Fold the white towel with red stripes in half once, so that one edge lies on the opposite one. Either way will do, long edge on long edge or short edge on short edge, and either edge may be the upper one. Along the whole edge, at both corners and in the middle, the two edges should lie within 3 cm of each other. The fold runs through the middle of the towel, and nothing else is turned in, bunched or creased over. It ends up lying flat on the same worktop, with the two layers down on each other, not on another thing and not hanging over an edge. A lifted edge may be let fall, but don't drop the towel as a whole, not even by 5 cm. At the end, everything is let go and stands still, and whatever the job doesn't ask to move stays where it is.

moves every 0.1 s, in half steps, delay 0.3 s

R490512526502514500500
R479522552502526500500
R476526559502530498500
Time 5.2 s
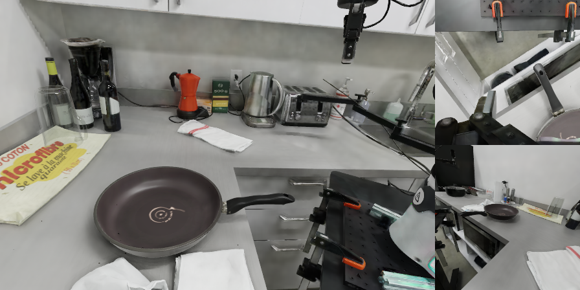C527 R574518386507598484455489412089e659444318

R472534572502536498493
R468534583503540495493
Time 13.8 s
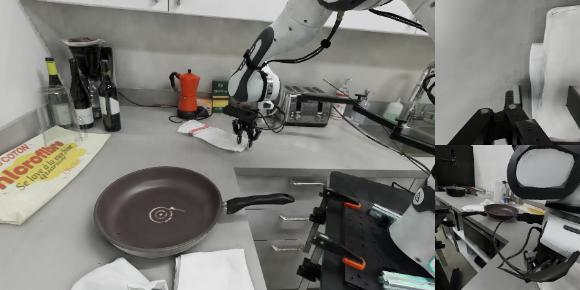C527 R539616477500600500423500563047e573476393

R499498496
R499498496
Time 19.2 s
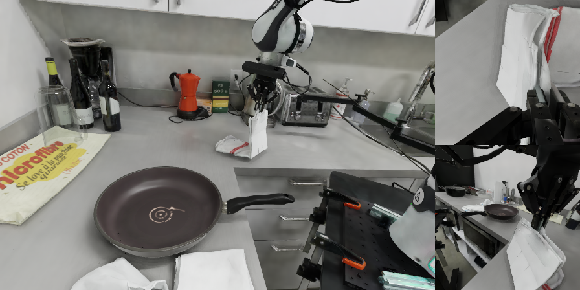C527 R544575467498600500411499546009e590448376

R445572556489488459491
R448574554491488461491
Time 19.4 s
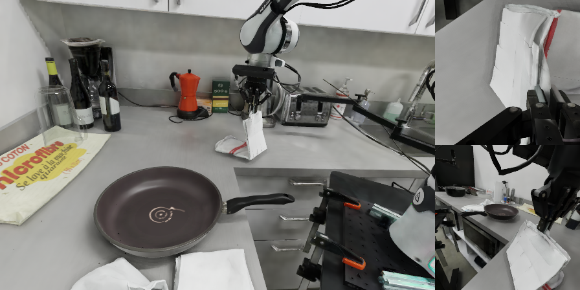C527 R540577469503600497410504544009e585452379

R457570548494488463491
R465562543494490466491
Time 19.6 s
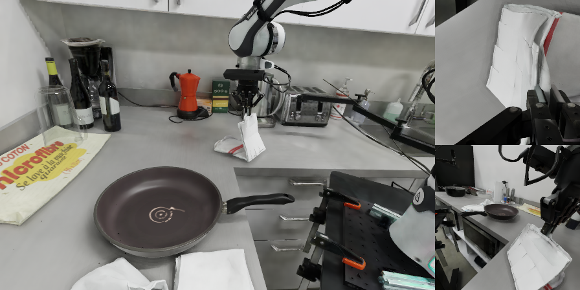C527 R535581471510599493409512539009e580459383

R470552538497492470491
R479538534500496476491
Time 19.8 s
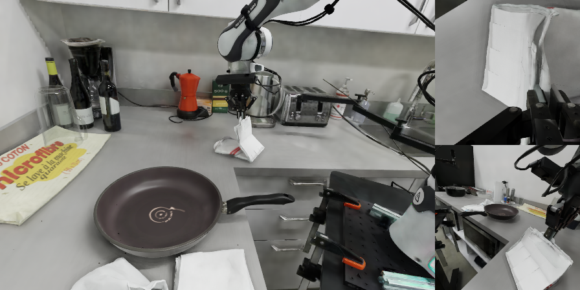C527 R530587474519598490408521534009e574468388

R483530529503498479491
R488522526503500483491
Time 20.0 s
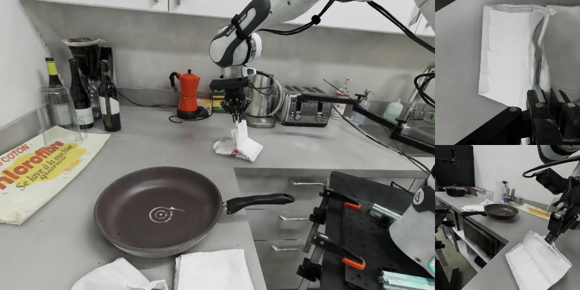C527 R529590475522597488409525532009e571474390

R490518522504502485491
R492518522504502487491
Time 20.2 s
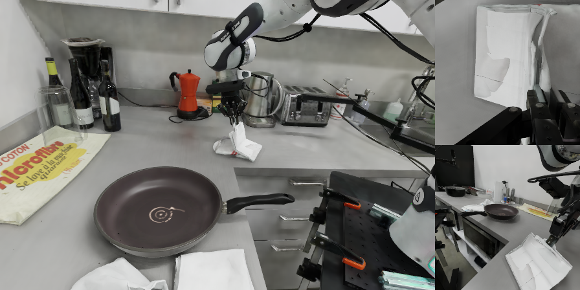C527 R526593476525596487409528530009e569479392

R493518519504502487491
R495520517504504487491
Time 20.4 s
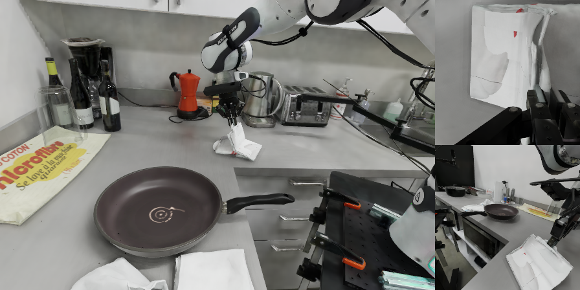C527 R525595477527596487409529529009e568483393

R496520515504504487491
R498516513504504489491
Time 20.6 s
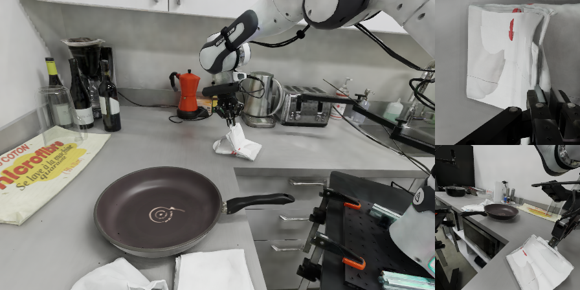C527 R524596478527595488409529529009e567485394

R502512512504504489491
R504508510504504489491
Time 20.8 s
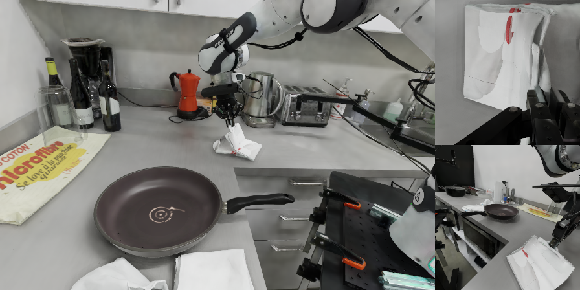C527 R523596478527595488409530529009e567486394

R505506507502504489491
R505506507502504489491
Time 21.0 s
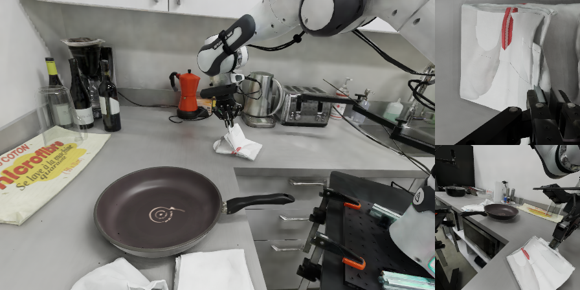C527 R522597479527595488409530529009e567487394

R507506507502504489491
R505506507504502489491
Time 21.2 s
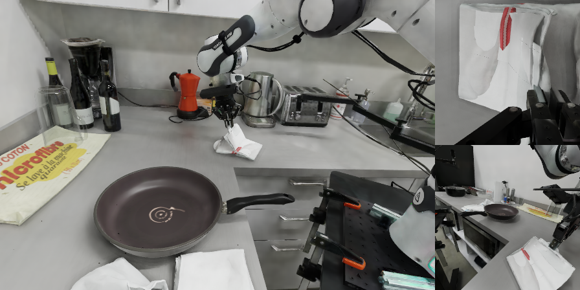C527 R522597479527595488409530529009e566488394

R503504506503500493491
R499502504
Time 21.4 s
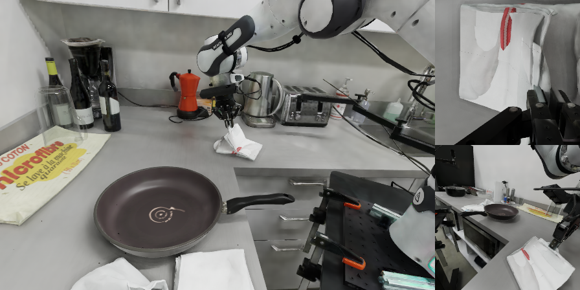C527 R523597479528595488410531530009e566488395

hold
R498496500
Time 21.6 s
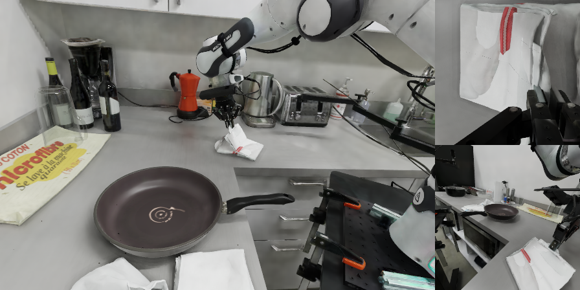C527 R523598479531594488411533530009e566490395

R500496500
R500496498
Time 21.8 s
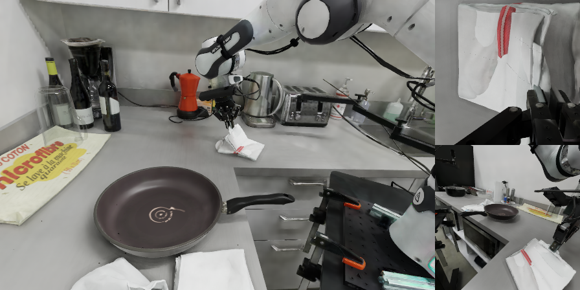C527 R523599480532594489411534531009e566491395

hold
hold
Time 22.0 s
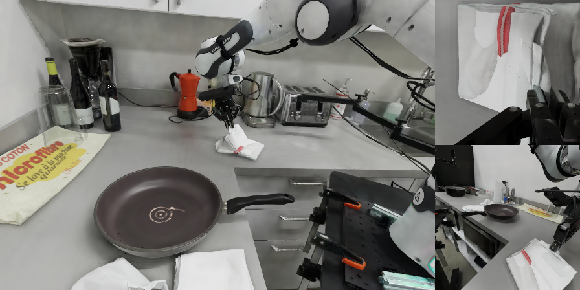C527 R523599480532594489411534531009e566491395

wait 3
R502498498500500500527
R502498498500500500527
R502498498500500500525
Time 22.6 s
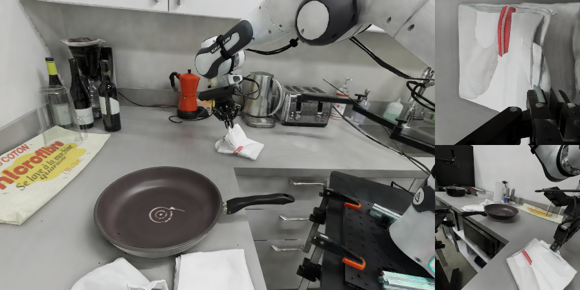C527 R523598480532594489411534530009e566491395

R502498498500500500515
R502498498500500500505
